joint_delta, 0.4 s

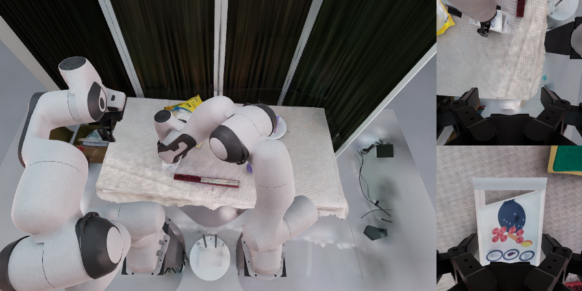R joints 26 33 19 -118 -20 148 31, 404 175 20, 0 0 -100, -28 -96 0, 85. L joints 6 -39 8 -145 5 106 56, 332 345 353, 0 -1 -100, -100 0 0, 85. Camera -187 -43 1165, 49 0 -87, 1 -100 1

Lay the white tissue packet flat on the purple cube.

R503507496503498503505448
